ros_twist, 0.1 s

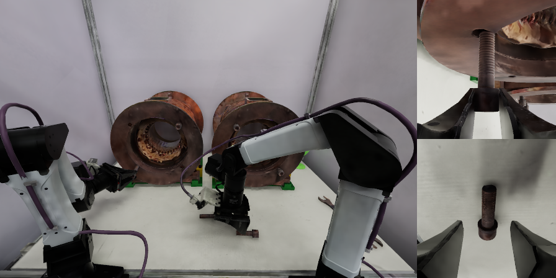R 170 -108 49, -1 5 -100, 100 1 -1, 45. L 312 317 113, 94 -30 -13, 3 -30 95, 22. Camera -238 -42 500, 93 8 -37, 9 -100 0

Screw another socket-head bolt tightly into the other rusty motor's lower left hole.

right_twist: {linear: {x: 0.000, y: 0.000, z: 0.000}, angular: {x: 0.00, y: 0.00, z: 0.00}}
right_gripper: {position: 0.044}
left_twist: {linear: {x: 0.000, y: 0.000, z: 0.000}, angular: {x: 0.00, y: 0.00, z: 0.00}}
left_gripper: {position: 0.000}
